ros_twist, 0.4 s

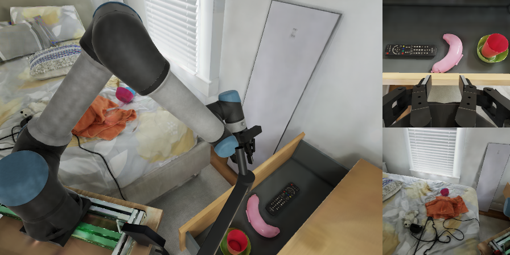R 389 -556 90, -30 -39 -87, -79 62 0, 43. Camera -171 -470 752, 72 19 -67, 25 -97 0

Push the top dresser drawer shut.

twist: {linear: {x: 0.021, y: 0.024, z: -0.151}, angular: {x: -0.33, y: 0.25, z: 0.00}}
gripper: {position: 0.000}
